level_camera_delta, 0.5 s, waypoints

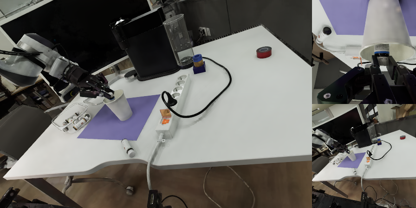R -297 249 553, 67 67 -31, 40 2 92, 21. Camera 376, -22 53 82, 93 38 0

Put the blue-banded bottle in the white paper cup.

R502514506503500499479
